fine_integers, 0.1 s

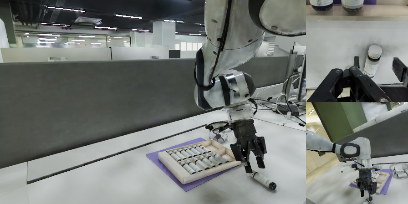R 397 -89 36, -42 8 -90, -18 -98 0, 52. Camera 145 492 404, 81 -54 -23, -56 -83 -2
39653,-8899,3631,-30151,2758,6780,5223

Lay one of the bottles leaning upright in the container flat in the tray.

38779,-8809,4057,-30812,2677,3914,5245
